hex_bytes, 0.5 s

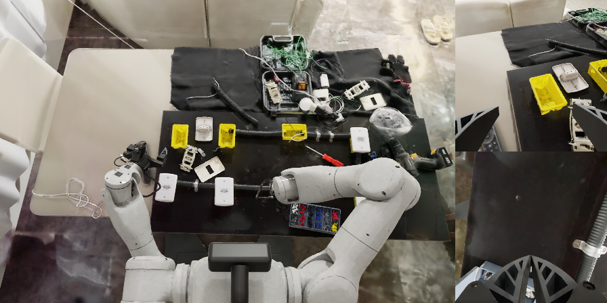R 216 1178 207, 0 100 -8, -20 8 98, 2. L -275 1065 411, 23 60 77, 96 -1 -28, 90. Camera 1248, 1 94 35, 100 -1 0

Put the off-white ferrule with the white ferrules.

5FB7A389D83881FA96FFF800800800800800800000
